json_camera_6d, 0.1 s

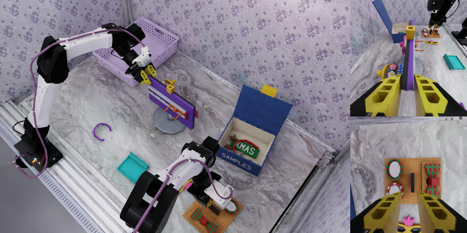R 120 276 1006, 34 74 59, -67 63 -40, 27. L -95 -142 1169, 66 75 9, -64 62 -45, 19. Camera 1057, -1 -57 -82
{"right": {"position": [0.120, 0.276, 1.006], "rotation": [0.658, 0.260, -0.707, -0.672, 0.626, -0.396], "gripper": 0.027}, "left": {"position": [-0.095, -0.142, 1.169], "rotation": [0.388, -0.238, -0.890, -0.643, 0.622, -0.447], "gripper": 0.019}}

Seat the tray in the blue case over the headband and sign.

{"right": {"position": [0.119, 0.279, 1.003], "rotation": [0.656, 0.246, -0.713, -0.675, 0.613, -0.410], "gripper": 0.028}, "left": {"position": [-0.095, -0.142, 1.169], "rotation": [0.386, -0.237, -0.891, -0.643, 0.623, -0.445], "gripper": 0.019}}
